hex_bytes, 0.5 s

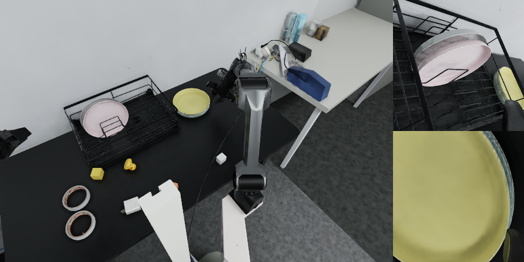R 81 730 751, -41 91 10, 85 42 -31, 16. L -476 478 358, 24 39 89, 72 -69 11, 23. Camera 802, 0 79 61, 100 0 0

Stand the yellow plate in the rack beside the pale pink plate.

8077EB8E1800800800D54800800800800800800C10
